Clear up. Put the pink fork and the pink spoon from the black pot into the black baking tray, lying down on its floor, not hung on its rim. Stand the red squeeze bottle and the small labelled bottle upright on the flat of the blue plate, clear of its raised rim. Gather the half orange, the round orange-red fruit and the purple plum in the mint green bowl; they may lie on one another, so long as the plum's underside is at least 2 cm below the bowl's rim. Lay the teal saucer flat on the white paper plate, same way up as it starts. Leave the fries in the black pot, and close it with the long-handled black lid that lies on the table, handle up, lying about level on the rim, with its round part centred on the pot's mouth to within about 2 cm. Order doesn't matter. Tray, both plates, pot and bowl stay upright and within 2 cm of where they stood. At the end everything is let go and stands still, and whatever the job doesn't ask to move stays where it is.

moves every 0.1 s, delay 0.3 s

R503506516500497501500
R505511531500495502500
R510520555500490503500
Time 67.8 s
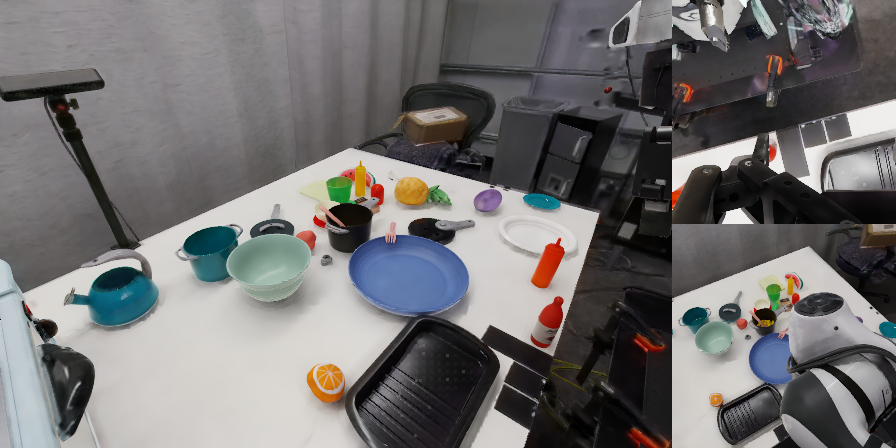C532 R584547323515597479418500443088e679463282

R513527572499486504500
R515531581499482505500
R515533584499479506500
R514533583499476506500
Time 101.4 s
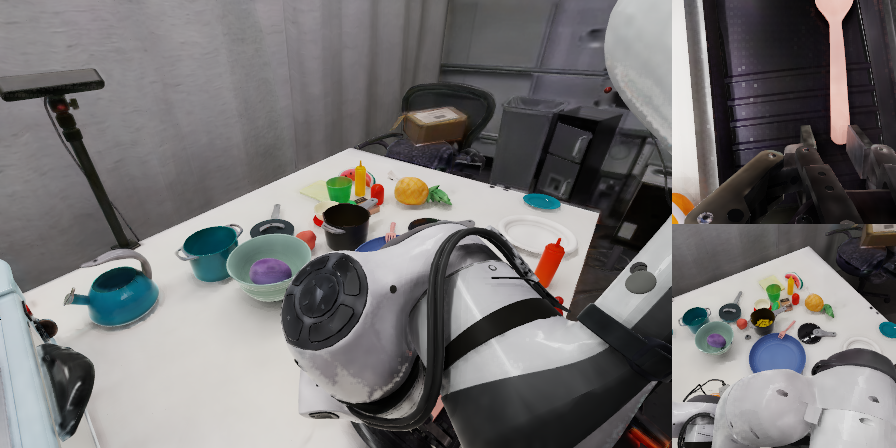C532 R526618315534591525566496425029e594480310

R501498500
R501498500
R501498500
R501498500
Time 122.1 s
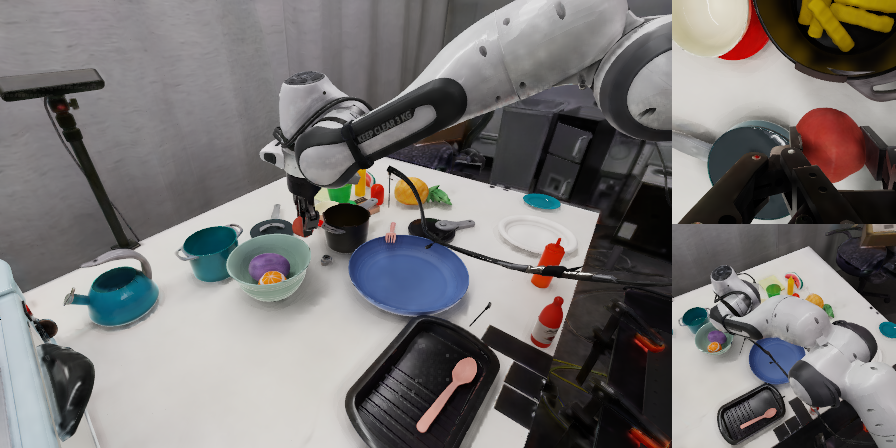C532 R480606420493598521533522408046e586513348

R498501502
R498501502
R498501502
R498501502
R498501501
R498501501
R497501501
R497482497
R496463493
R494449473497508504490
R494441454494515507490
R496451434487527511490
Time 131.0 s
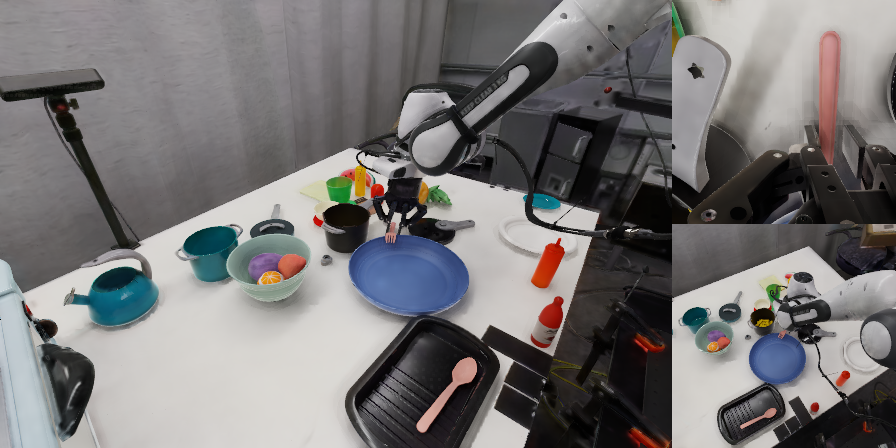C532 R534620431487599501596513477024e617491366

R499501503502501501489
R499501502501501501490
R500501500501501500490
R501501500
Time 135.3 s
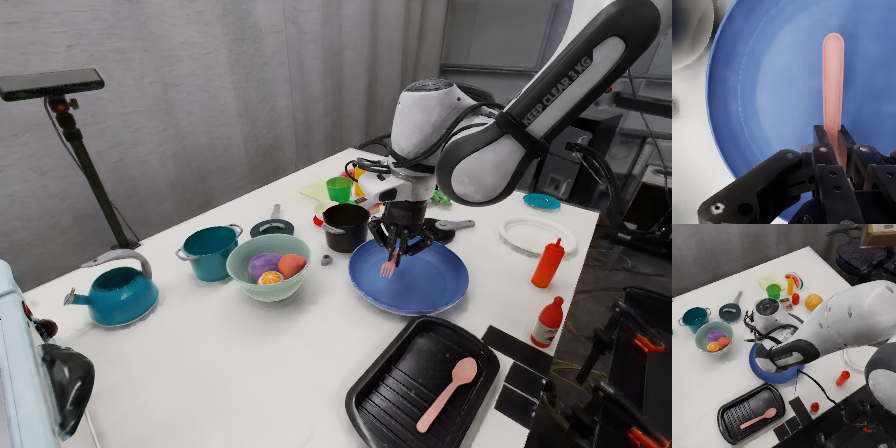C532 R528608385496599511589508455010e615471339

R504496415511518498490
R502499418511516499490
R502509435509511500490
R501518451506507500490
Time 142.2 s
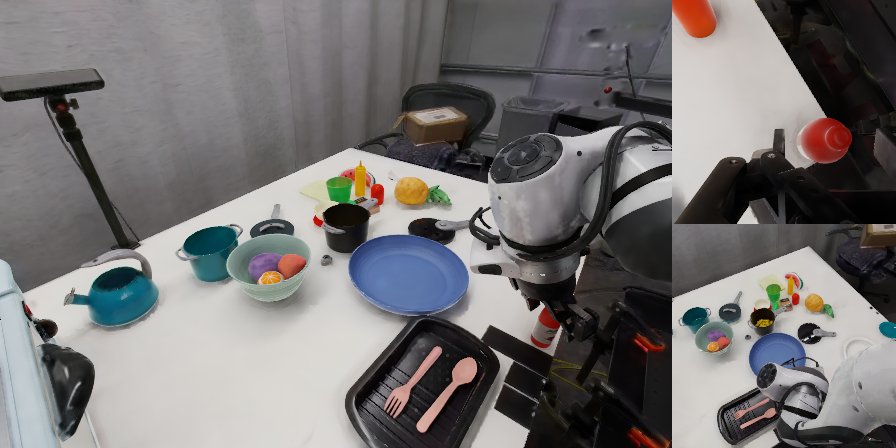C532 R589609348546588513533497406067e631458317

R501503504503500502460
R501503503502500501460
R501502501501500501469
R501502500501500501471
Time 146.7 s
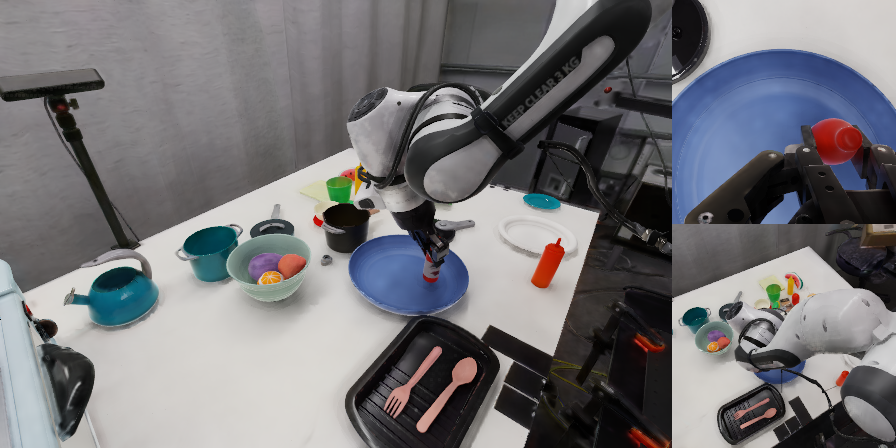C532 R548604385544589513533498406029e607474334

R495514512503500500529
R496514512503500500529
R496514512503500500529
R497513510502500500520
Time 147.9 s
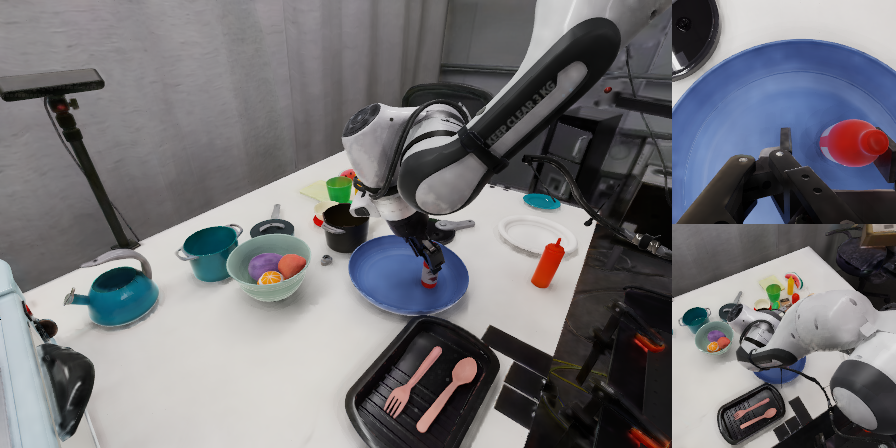C532 R547609389544588515533500406058e604477337

R502498497
R502498497
R502498498
R502498498
R502498498
R502498498
R503498498
R503499498
R503499499
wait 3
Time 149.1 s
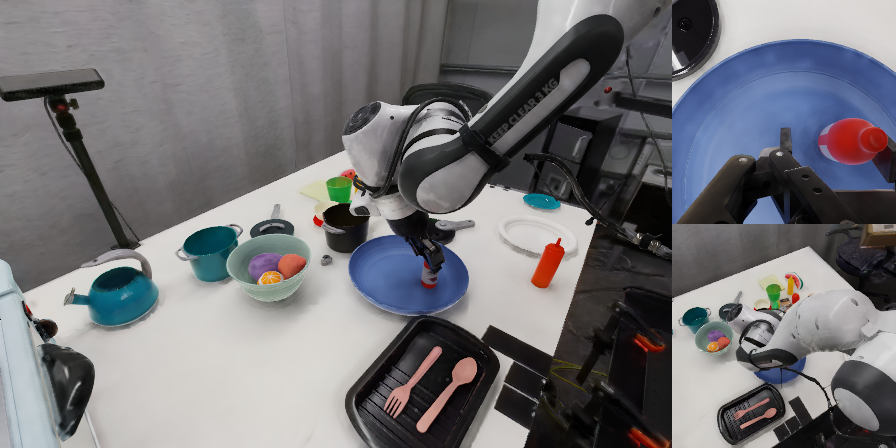C532 R547608388544588515533500406058e604477336

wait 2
R500483500
R500465500
R505447509
R510435518
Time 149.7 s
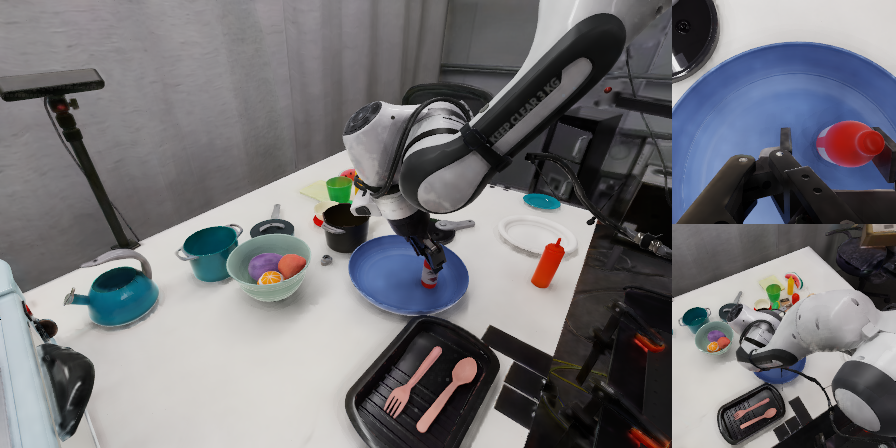C532 R547608388545588515533499406058e605476336

R523448537497500506500
R534465554495500512500
R545491566492502518500
R549510572491503524500
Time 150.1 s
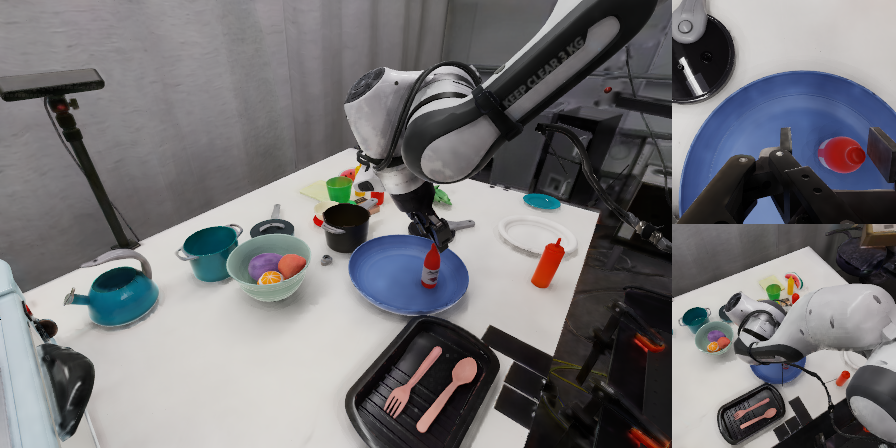C532 R549594391545588517532501405058e610472334

R549521572491503527500
R547524571491503529500
R543524569492502526500
R540525569494501523500
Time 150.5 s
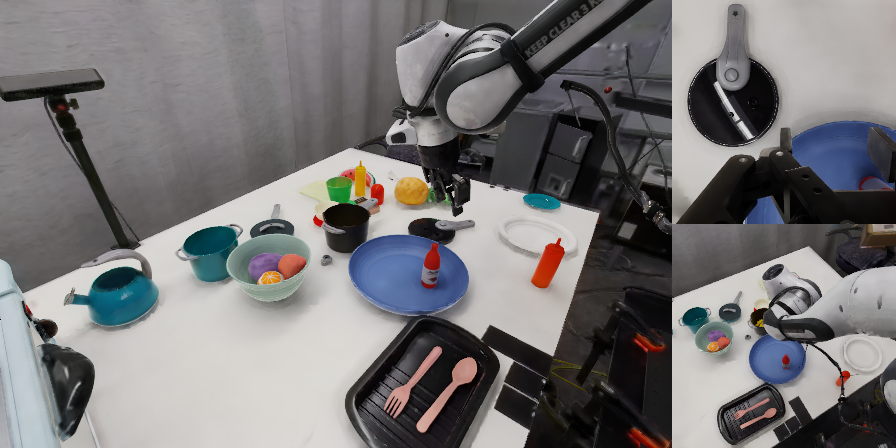C532 R562589411530595509529501404058e621467337

R528528558497500515500
R517533548499499509500
R502527533500498505500
R491519522501498503500
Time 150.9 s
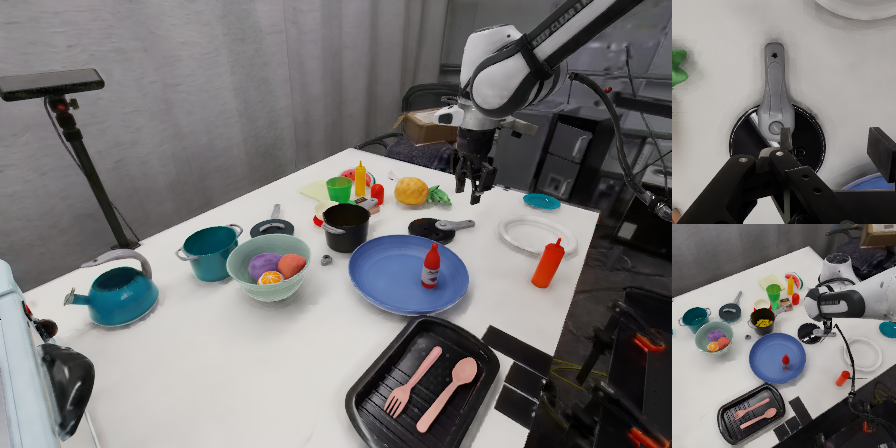C532 R579594431506600500524499403058e629467344

R488511516501498503500
R489505513501498503500
R490503512501498503500
R491504512501498502500
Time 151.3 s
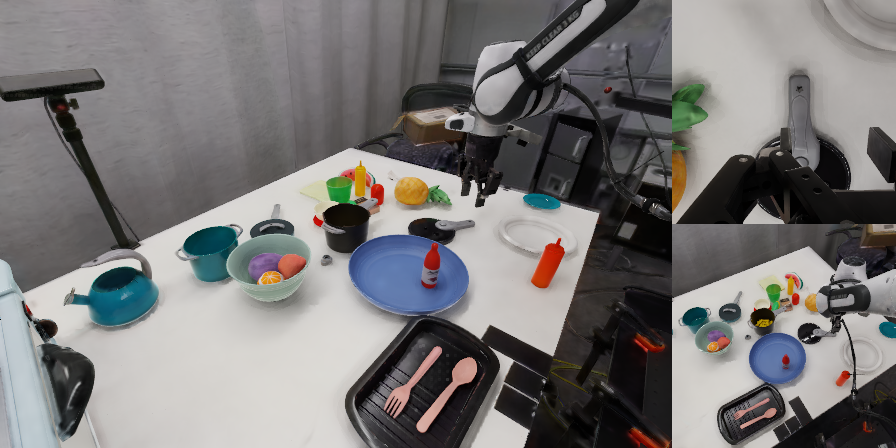C532 R585601438502600499523498403058e630470350

R492505510
R495505507
R498504505
R500502502
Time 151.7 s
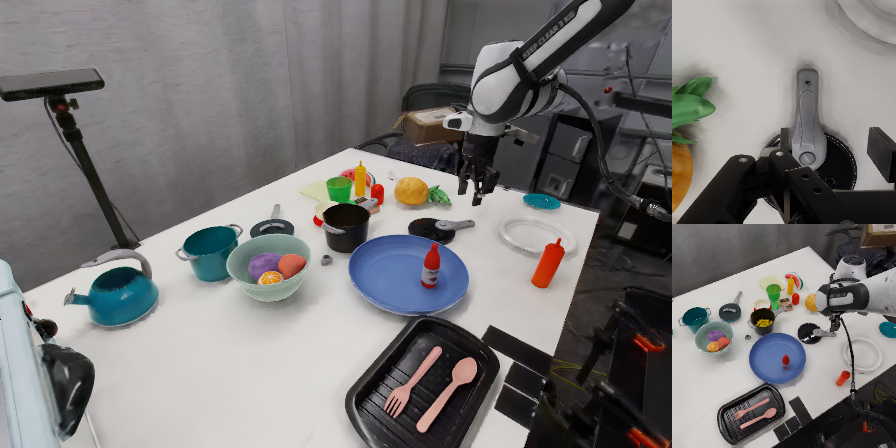C532 R583600439501600499525499403058e629471351

hold
R502498500
R502498499
R502498499
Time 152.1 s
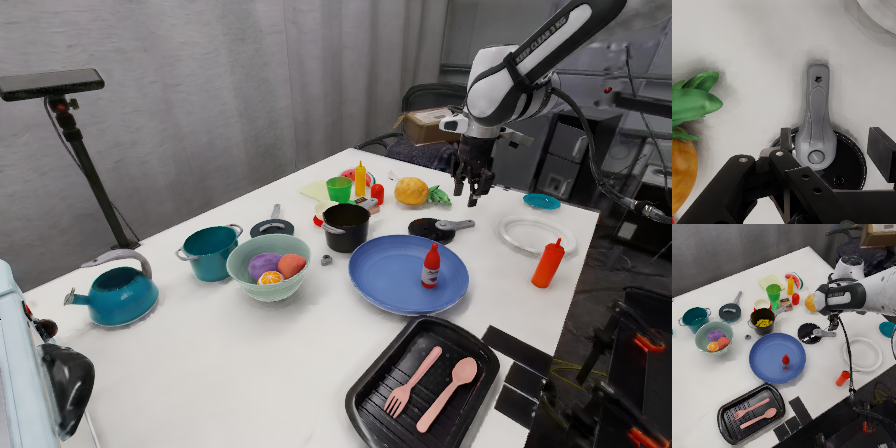C532 R581602441500600500525500403058e628472353

R501498498
R501498498
R501498498
R501498498
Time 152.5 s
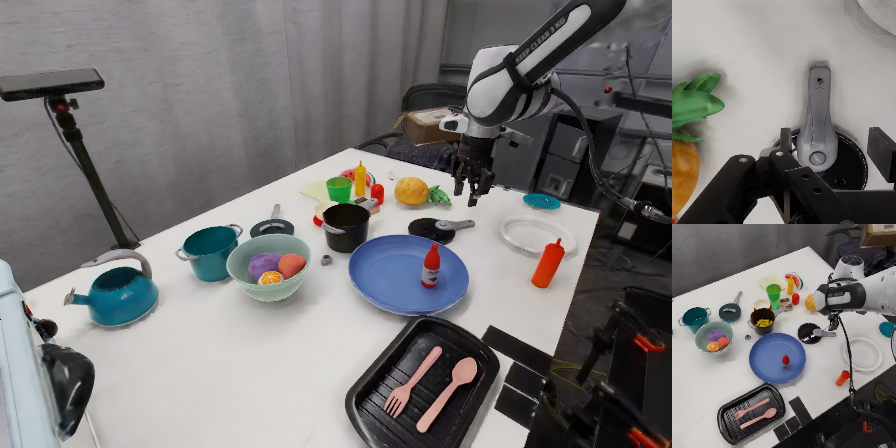C532 R582602441500600500525500403058e628473353

R501498498
R501511498
R502523498
R501539498
R501552499
R500551500
R500544500
R499531501
R498521502
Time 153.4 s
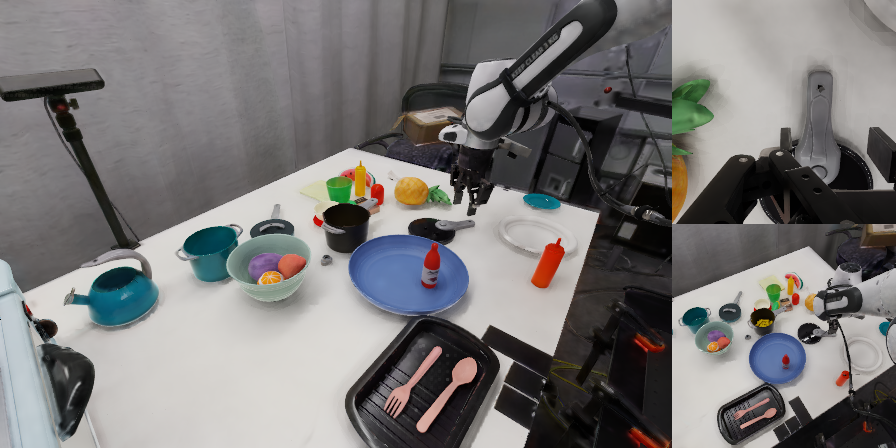C532 R582610441501600500525500403058e626475355

R497512503
R497507503
R497505503500500501460
R497505503500500501460
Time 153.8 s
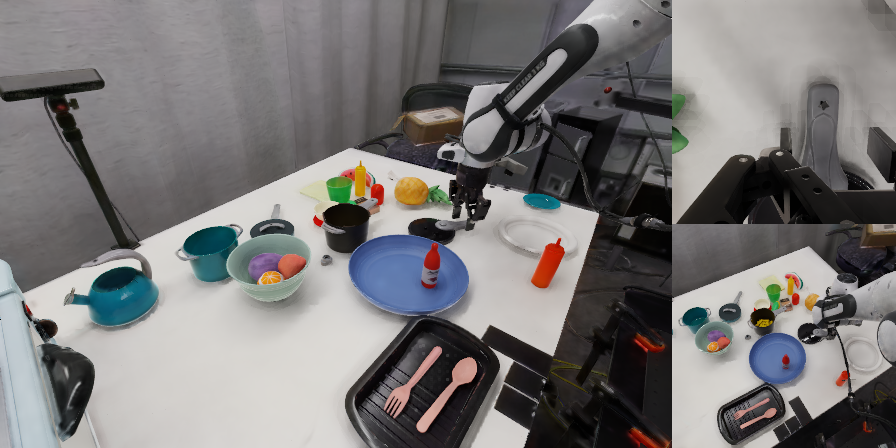C532 R583619440501600500525499403058e624479359

R497505503500500501460
R497505503500500501460
R497505503500500501467
R498505502500500501476
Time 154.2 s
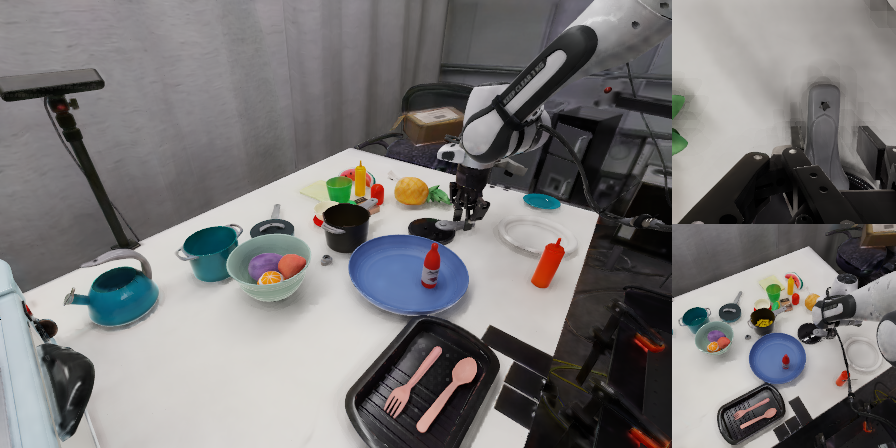C532 R583620440501600500525500403039e624480359

R498505502500500501476
R499505501500500500476
R499505501
R499505500
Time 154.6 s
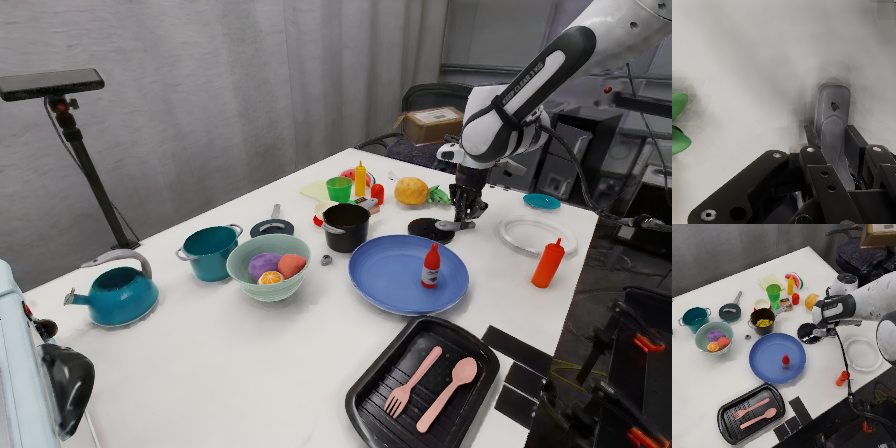C532 R582620441500600500525500403024e624480360

R499504500
R500504499
R500494499
R500484499
R500471499
R500459499
R502461497
R504466494
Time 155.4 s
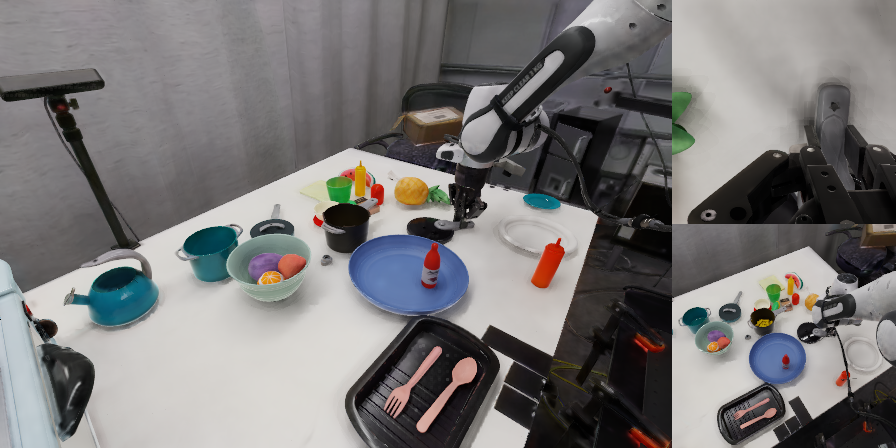C532 R582619441500600500525500403024e624480360

R506475491
R506482490
R506487491
R505491493
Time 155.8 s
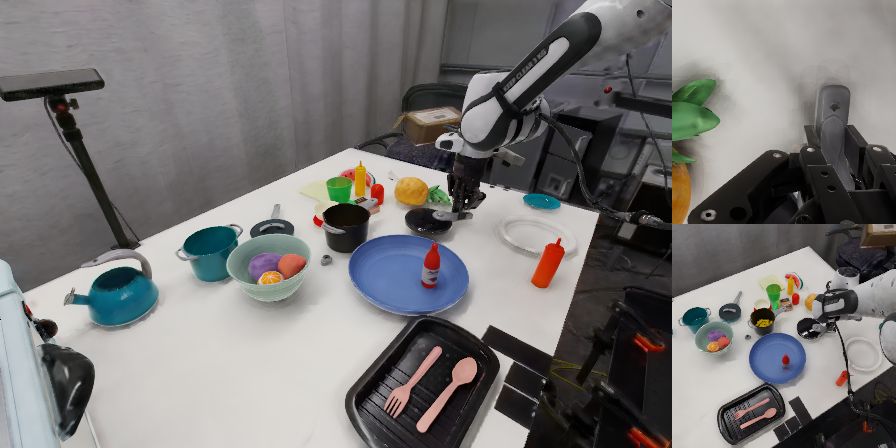C532 R580613443499600501525501403024e625478358

R504495495
R503498497
R502500499
hold
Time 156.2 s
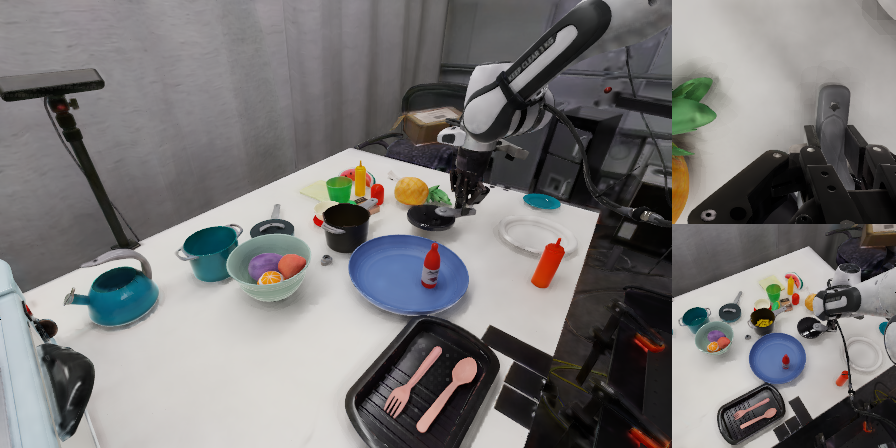C532 R581610441500600500525500403024e626476356

R500501501
R499501502
R499501502
R499501502
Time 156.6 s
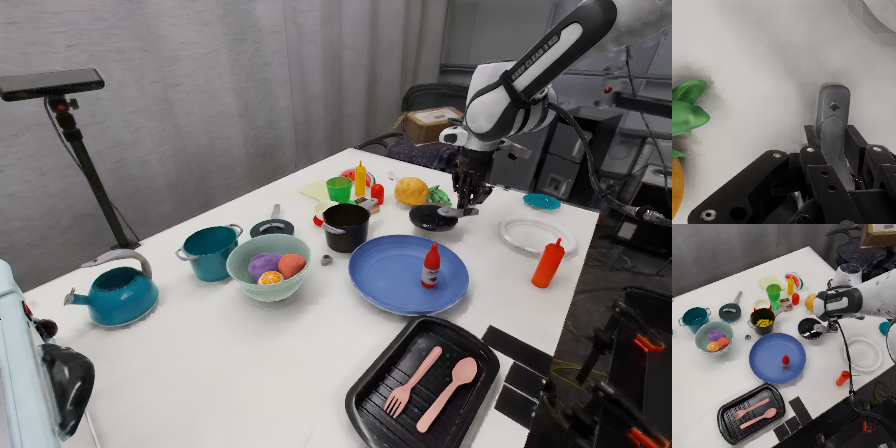C532 R582609440500600500526499403024e627475355

R499501502
R499501502
R499501502
R499501502
R487486499
R475471496
R453460490500504501490
R436455483499507500490
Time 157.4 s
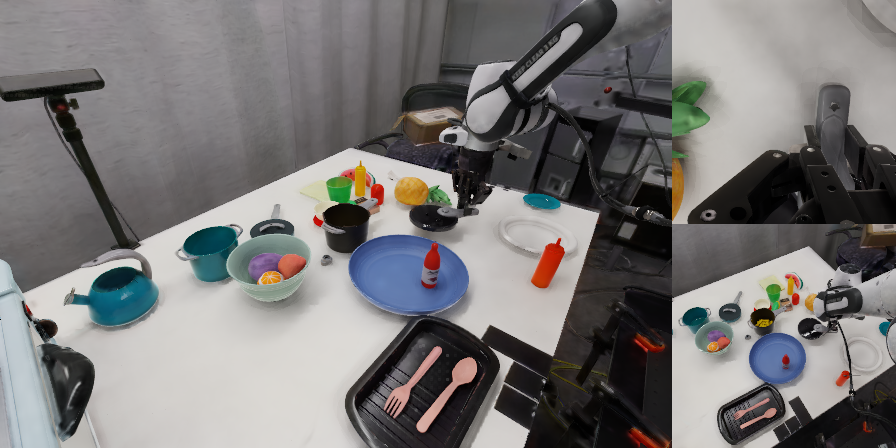C532 R582609440501600500525499403024e627475355

R424457478499511499490
R419463476499513499490
R419469478499515498490
R420473480498515498490
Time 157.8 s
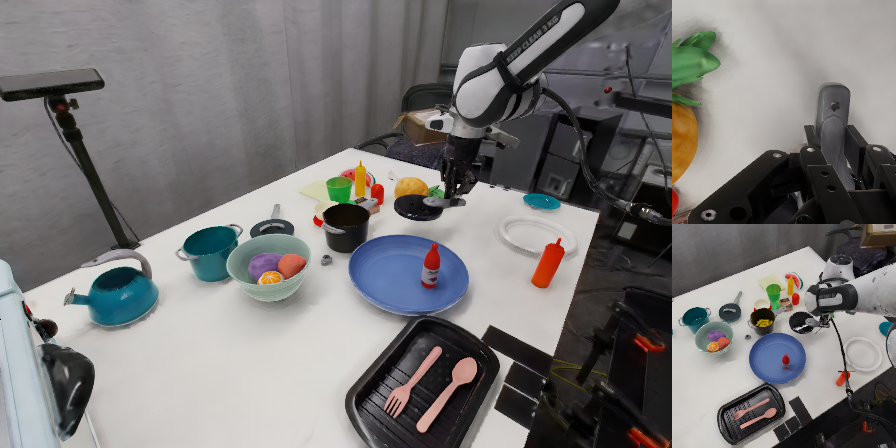C532 R569599438499600501521501402024e625473351

R423485484498513498490
R424497487498510498490
R443517494499506498490
R460532499499503498490
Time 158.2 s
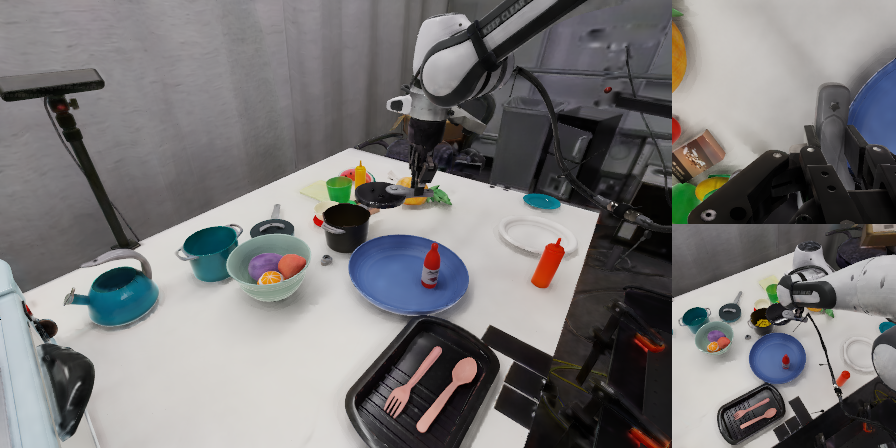C532 R544587429498600501506501400024e619473347

R479535504499502498490
R489532507
R493523508
R494517507
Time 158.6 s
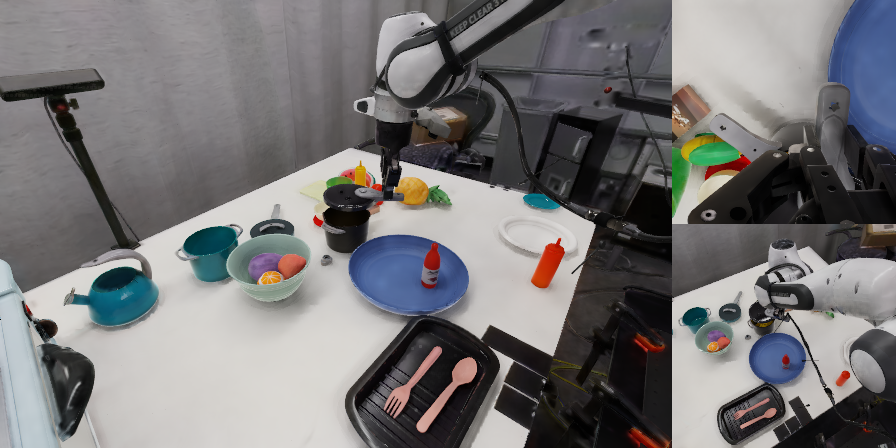C532 R528589424499600500500500400024e611479348

R495513507
R495511506
R495511506
R495511506
